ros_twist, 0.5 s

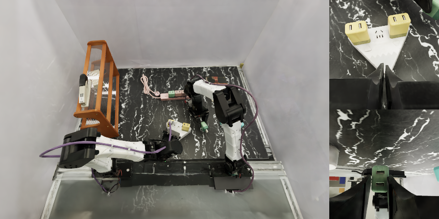R 247 -190 50, -41 -18 -90, 40 -92 0, 26. L 156 -22 97, 79 -39 -48, -44 -90 1, 0. Camera -121 9 845, 51 2 -86, 0 -100 -3

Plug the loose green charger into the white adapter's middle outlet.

right_twist: {linear: {x: 0.000, y: 0.002, z: 0.003}, angular: {x: 0.01, y: -0.01, z: -0.01}}
right_gripper: {position: 0.000}
left_twist: {linear: {x: 0.000, y: 0.000, z: 0.000}, angular: {x: 0.00, y: 0.00, z: 0.00}}
left_gripper: {position: 0.001}
